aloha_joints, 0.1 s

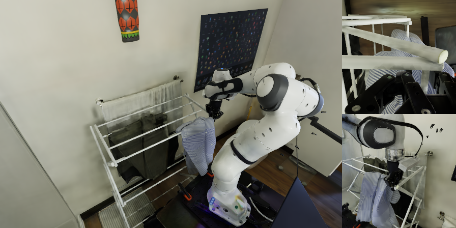R joints 8 -28 -53 -145 -25 124 -107, 291 -304 223, 0 4 -100, -98 18 1, 25. Camera -177 556 964, 56 -57 -60, -71 -70 0
[0.133, -0.486, -0.931, -2.533, -0.442, 2.172, -1.874, 0.30]

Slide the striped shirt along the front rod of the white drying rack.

[0.132, -0.510, -0.914, -2.551, -0.425, 2.160, -1.853, 0.30]
